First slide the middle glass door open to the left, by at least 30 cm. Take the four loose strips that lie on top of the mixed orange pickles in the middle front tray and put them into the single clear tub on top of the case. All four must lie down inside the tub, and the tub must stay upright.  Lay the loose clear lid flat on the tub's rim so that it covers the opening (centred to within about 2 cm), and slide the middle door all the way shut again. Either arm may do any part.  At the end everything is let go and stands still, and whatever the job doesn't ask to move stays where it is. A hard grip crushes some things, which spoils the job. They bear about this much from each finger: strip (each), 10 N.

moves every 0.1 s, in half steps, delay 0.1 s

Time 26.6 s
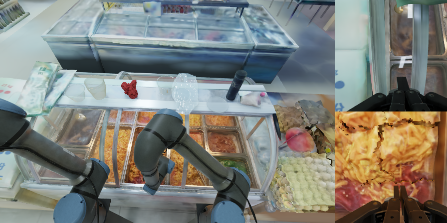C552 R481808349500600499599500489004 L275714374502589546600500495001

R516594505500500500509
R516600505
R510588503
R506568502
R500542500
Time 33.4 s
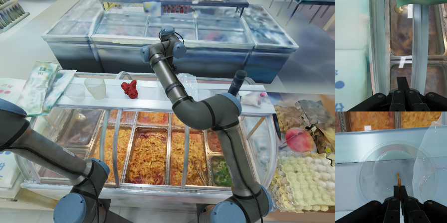C552 R505680463500600499599500489003 L275714374502589546600500495001

R492578500
R490578501
R494574500
R496562500
R498532500
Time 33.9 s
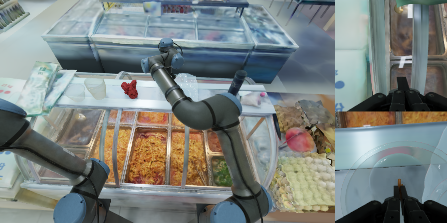C552 R504696463500600499599500489003 L275714374502589546600500495001

R498512498
R498498500502500500514
R498498500502500500509
R498494500502500500509
R498494500
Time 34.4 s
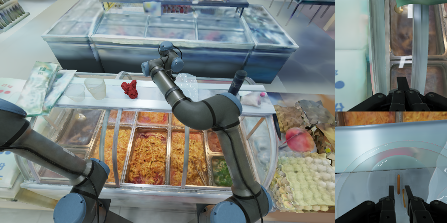C552 R504701463500600499599500489014 L275714374502589546600500495001

R498496500
hold
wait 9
R500468500
R500436500
R497386490
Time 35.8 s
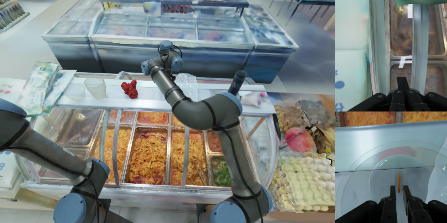C552 R504698463500600500599500489012 L275714374502589546600500495001

R497362482
R484380431
R474420389
R464462348
R462474346
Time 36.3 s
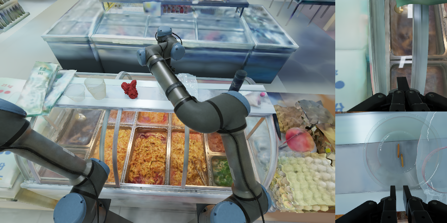C552 R501674449500600500599500489012 L275714374502589546600500495001

R462492340
R462490342
R460504344500504500500
R458516344500508500500
R457550356500516500500
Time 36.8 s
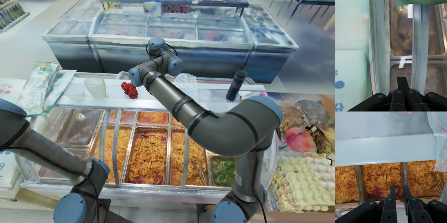C552 R492673412500600500599500488012 L275714374502589546600500495001

R455574366500522500500
R455610398500532500500
R456630420500538500500
R462650458500544500500
R467660474498544500500
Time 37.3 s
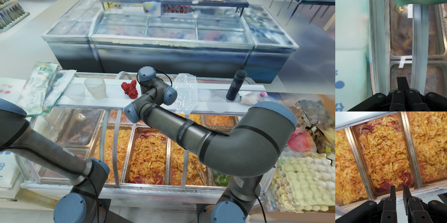C552 R483690388500600500595500469012 L275714374502589546600500495001

R470666494498546500500
R470666498498546500500
R472666501500546500500
R472666501500544498500
R472666501500544498500
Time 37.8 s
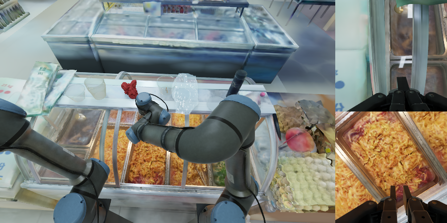C552 R474730386499600500575501434012 L275714374502589546600500495001

R472666501498546498500
R474666501498546500500
R474666501498546500500
R472666501500546500500
R470666502500546500500
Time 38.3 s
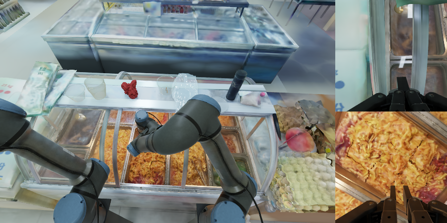C552 R468768387500600500547500412012 L275714374502589546600500495001

R472662507500544500500
R475660515500542500500
R482650537498536498500
R485638557498530498500
R495608590500518500500
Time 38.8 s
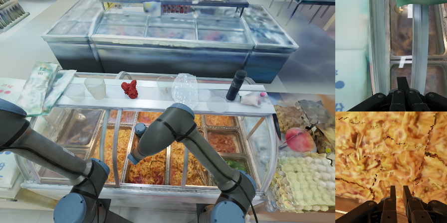C552 R462803391500600500516500401012 L275714374502589546600500495001

R501586606500508500500
R507560604
R509550588
R506528546
R505516518
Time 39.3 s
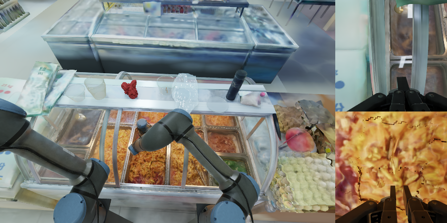C552 R461818411500600500511500401012 L275714374502589546600500495001

R504506496
R502504498
R502504498
R502504498
R502504498
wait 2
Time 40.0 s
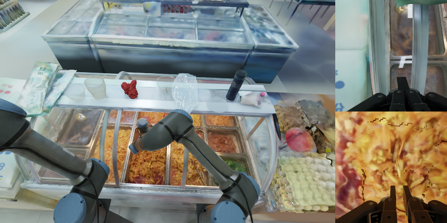C552 R462820413500600500511500401012 L275714374502589546600500495001

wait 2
R526506503500476500500
R552510503500452500500
R548508502500460500500
R520502501500484500500
R498494502
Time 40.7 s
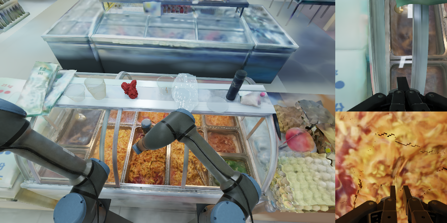C552 R469822413500600499531499405012 L275714374502589546600500495001

R498494504
R498496502
R498496502
R498496502
R498496502
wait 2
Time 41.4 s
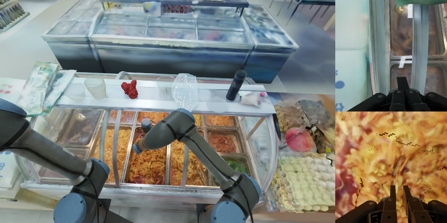C552 R468821414500600500531500405012 L275714374502589546600500495001

hold
R500516500
R500534500
R500544500
R502540498
R502524498
R502514498
R502506498
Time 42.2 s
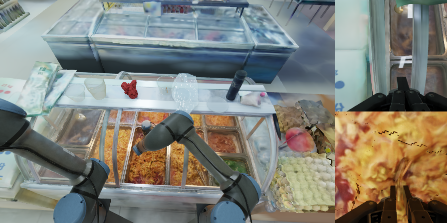C552 R468827414500600500531500405012 L275714374502589546600500495001

R502506498
R502504498
R502504498
R502504498
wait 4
R500504500
R500508500
R500506500
R500504500
